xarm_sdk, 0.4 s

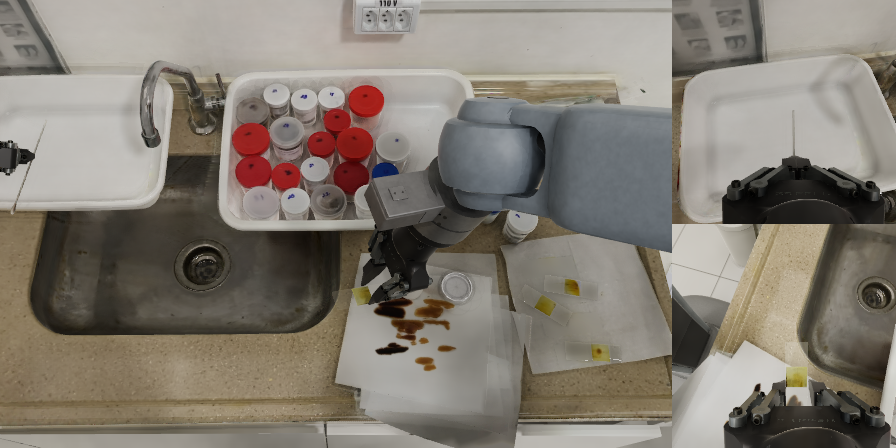R 378 -40 99, -11 32 -94, 95 31 -1, 24. L 572 420 121, 50 -10 -86, -17 -98 1, 1. Camera 121 6 836, 43 -1 -90, -1 -100 0
right.set_servo_cartesian([378.4, -39.9, 99.1, -179.6, -20.0, 107.8])
right.set_gripper_position(200)
left.set_servo_cartesian([571.9, 420.3, 120.6, 179.2, -30.7, -9.6])
left.set_gripper_position(11)

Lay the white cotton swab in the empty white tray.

right.set_servo_cartesian([369.5, -13.4, 99.6, -179.6, -22.0, 109.6])
right.set_gripper_position(115)
left.set_servo_cartesian([605.9, 463.1, 113.2, 180.2, -29.0, -4.8])
left.set_gripper_position(0)
